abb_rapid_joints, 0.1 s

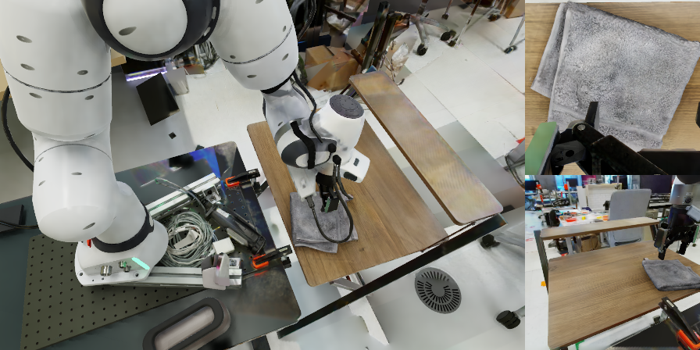R joints 4 20 -4 -139 3 159 -2, 487 0 95, -1 1 -100, 0 100 1, 88. Camera 209 -374 833, 17 55 -82, 96 -29 0
MoveAbsJ [3.8,20.3,-3.6,-138.5,2.8,158.8,-2.1], vmax, fine, tool0;
g_MoveTo 88.2;

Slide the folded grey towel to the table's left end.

MoveAbsJ [4.0,20.8,-4.0,-138.0,2.2,159.2,-1.7], vmax, fine, tool0;
